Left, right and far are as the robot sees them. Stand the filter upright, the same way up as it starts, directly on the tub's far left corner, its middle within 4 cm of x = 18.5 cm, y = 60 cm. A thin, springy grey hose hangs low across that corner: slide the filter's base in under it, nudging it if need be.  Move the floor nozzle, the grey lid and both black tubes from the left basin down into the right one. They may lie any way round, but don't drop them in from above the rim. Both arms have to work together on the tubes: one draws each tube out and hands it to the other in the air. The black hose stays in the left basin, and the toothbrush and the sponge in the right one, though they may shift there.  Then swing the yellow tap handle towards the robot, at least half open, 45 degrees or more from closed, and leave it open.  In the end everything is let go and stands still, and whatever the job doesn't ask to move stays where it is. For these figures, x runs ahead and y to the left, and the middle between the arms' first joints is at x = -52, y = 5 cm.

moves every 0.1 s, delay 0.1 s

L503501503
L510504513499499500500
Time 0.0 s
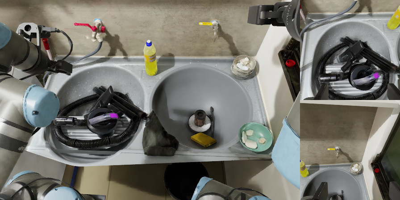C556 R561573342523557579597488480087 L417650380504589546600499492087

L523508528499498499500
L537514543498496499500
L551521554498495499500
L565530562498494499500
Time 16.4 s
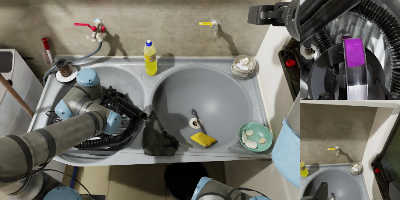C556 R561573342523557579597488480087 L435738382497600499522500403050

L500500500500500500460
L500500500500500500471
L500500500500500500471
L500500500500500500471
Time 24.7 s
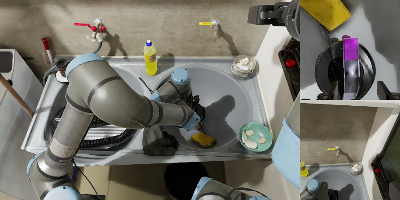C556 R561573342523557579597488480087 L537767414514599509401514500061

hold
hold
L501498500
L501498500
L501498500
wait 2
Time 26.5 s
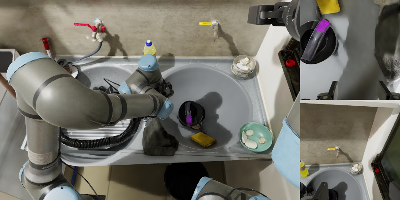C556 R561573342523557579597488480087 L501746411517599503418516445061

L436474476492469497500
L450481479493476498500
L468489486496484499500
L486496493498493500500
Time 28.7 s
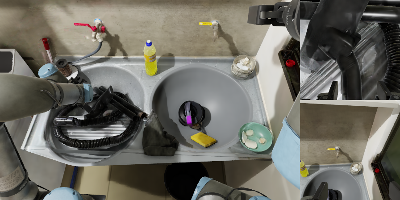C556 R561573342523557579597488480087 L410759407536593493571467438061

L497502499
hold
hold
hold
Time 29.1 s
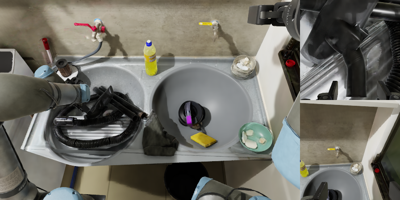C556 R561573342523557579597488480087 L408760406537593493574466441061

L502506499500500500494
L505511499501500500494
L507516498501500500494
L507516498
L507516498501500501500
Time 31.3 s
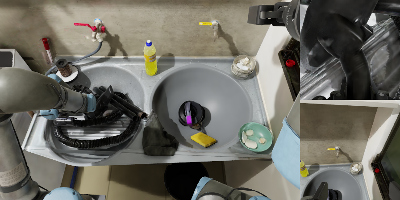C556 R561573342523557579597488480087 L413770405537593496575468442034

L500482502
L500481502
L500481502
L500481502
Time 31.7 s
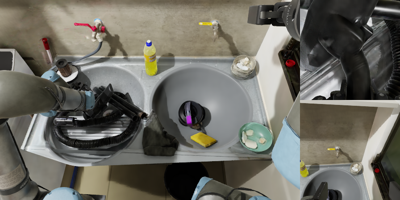C556 R561573342523557579597488480087 L413764405537593495575468442034

L500485502
L500490502
L500496502
L500498502
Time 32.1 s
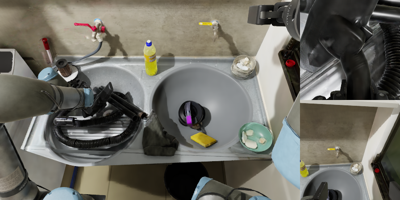C556 R561573342523557579597488480087 L413760405537593496575468442034

L500498502
L500498502
L500498502
L500499502
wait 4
L506495501
L521482503501501502490
L545464503502502504490
L567447500503502506490
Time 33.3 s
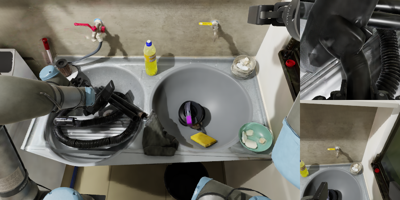C556 R561573342523557579597488480087 L417756406536593497575470441034

L584435492504502506490
L593427482506501506490
L596424469508501504490
L592425458509501502490
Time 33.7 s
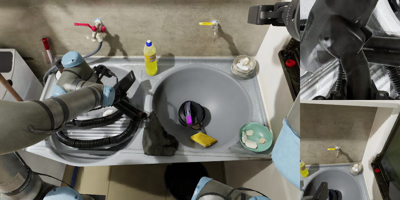C556 R561573342523557579597488480087 L447732403529596502575479438034

L583430450508501500490
L569438448507500499490
L554449451506500497490
L537462459505500497490
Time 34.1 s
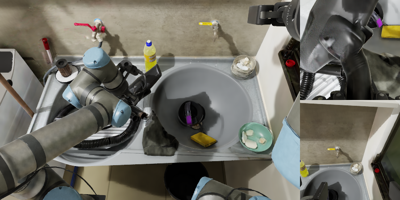C556 R561573342523557579597488480087 L476707386529595512575485435034

L522478473503500498490
L508491487
L501500497
L499502499
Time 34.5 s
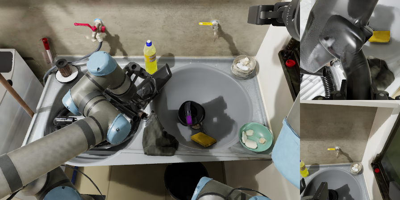C556 R561573342523557579597488480087 L483699377531594515575486435034

L499502500
hold
hold
L503501501499499500490
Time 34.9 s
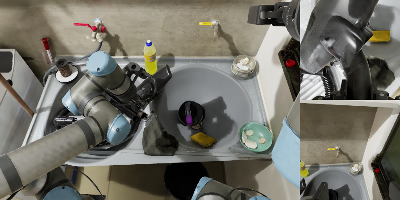C556 R561573342523557579597488480087 L483699377531594515575486435034

L512500505498497499490
L525498511495494497490
L541497518493491496490
L554499524490488495490
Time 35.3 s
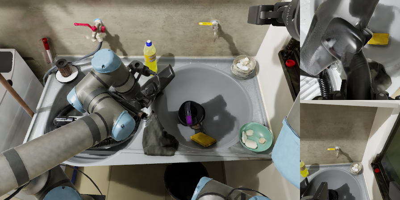C556 R561573342523557579597488480087 L489699379532594513577482439034

L566503528488485495490
L575509531486483495490
L583517533485481496490
L588526534483480496490
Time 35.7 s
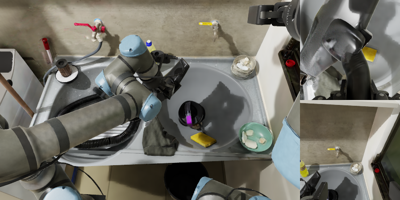C556 R561573342523557579597488480087 L512701389536593505586469459034

L592536532482479496490
L593545530481479497490
L592554526480479498490
L587562522480479499490
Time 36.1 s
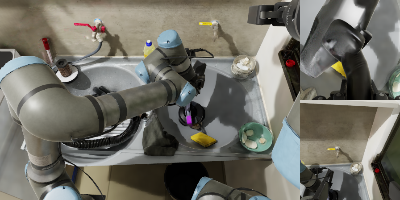C556 R561573342523557579597488480087 L545714400540592495591460490034

L581568516480480500490
L573571511481481501490
L565571507482483502490
L554568503484484502490
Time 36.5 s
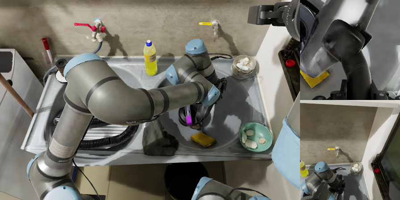C556 R561573342523557579597488480087 L573738406542589483590462523034

L545562500486487503490
L534552498489489502490
L525540497491492502490
L514525497495495501490
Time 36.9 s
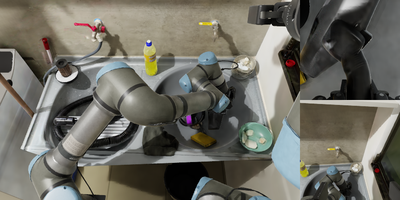C556 R561573342523557579597488480087 L589759406543587475585470543034

L507511498497498501490
L502503499
hold
hold
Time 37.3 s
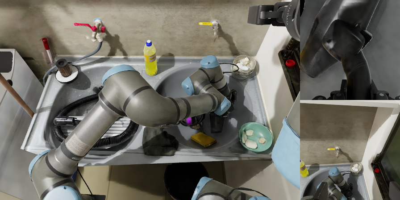C556 R561573342523557579597488480087 L591763406543586473584472546034

hold
L500507500502499502490
L500513500504499503490
L500518500506498505490
L500517500505498505490
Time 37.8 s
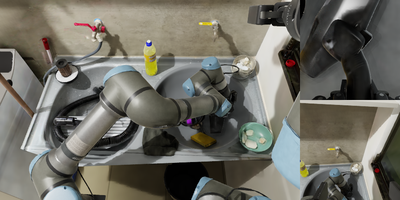C556 R561573342523557579597488480087 L592766406541588476584473546034

L500517500505498505490
L500517500506498505490
L500518500506499505490
L499517500506498505490
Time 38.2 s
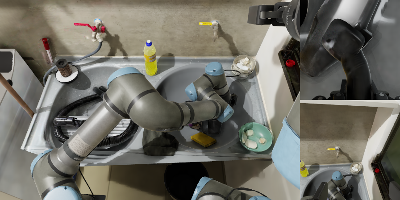C556 R561573342523557579597488480087 L592772406536592484585475547034

L499511500503499503490
L500506499501499502525
L500502499499500501525
L500502499500500500525
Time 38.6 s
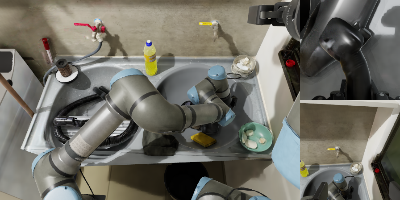C556 R561573342523557579597488480087 L591775406533594488585476547038

L500501499500500500518
L500501500500500500505
hold
hold
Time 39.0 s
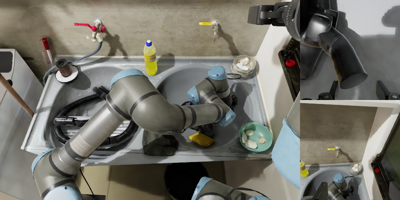C556 R561573342523557579597488480087 L592775406533594487585476547059

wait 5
L498494501
L496489501
L494483502
L495481502
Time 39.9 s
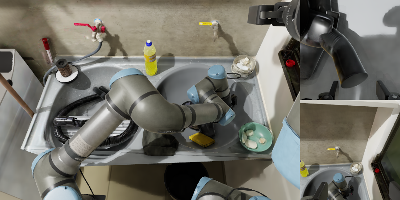C556 R561573342523557579597488480087 L591774407533594487585477547059

L495481502
L495482502
L495481502
L495484502
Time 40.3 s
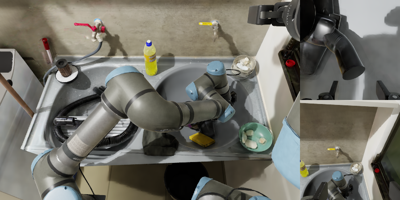C556 R561573342523557579597488480087 L589768407533594487585477547059

L498489501
L499495500
L501497500
L501497500
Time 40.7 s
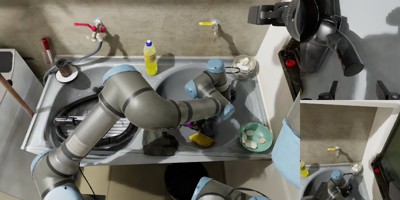C556 R561573342523557579597488480087 L588765408533594487585477547059

L501497500
L501497500
L501497500
hold
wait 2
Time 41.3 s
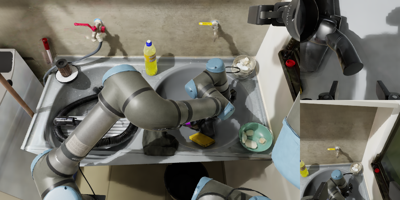C556 R561573342523557579597488480087 L588765408533594487585477547059

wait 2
L495497503
L481488511500498497500
L459475522500496495500
L435462530500494492500
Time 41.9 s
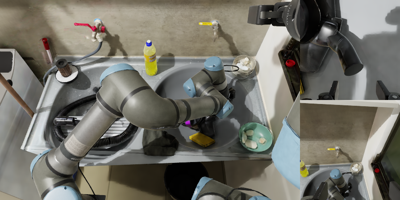C556 R561573342523557579597488480087 L584762410535593488584475548059

L416452533501492490500
L399446531501491488500
L387443525502490487500
L380443514503490487500
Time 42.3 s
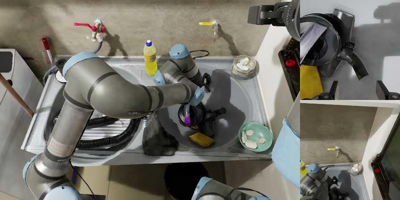C556 R561573342523557579597488480087 L554745421547588493575464556059

L378446501505489487500
L383451489506490487500
L392457480506490488500
L406465474506492490500
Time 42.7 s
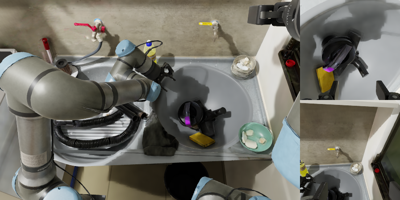C556 R561573342523557579597488480087 L511726421561579504560450562059

L423473472505493492500
L443481475504495494500
L465489483503496496500
L484496492
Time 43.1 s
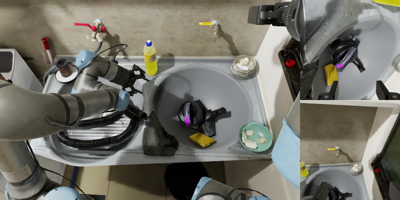C556 R561573342523557579597488480087 L485716412568572514550441563059

L495500498
L499502500
hold
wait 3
L491511505
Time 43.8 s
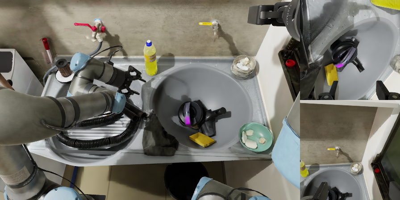C556 R561573342523557579597488480087 L483715411569571516548439563059

L466537518501497499500
L433570530503493498500
L405595530504490498500
L395602516505489498500
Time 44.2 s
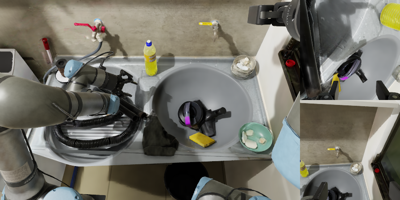C556 R561573342523557579597488480087 L468731418569570521544437564059

L405590501504490498500
L434562493503493499500
L470529494501497500500
L492507498
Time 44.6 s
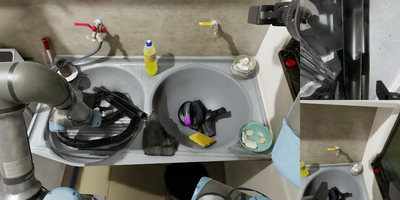C556 R561573342523557579597488480087 L437760419567567532536433565059

hold
hold
hold
hold
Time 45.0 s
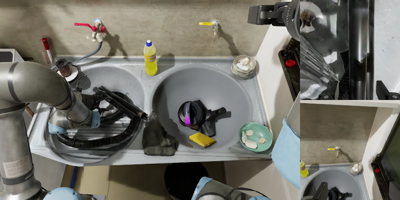C556 R561573342523557579597488480087 L437760419567567532536433566059

L504503503
L509507505
L512511507
L512512506
L512511506
L512511506
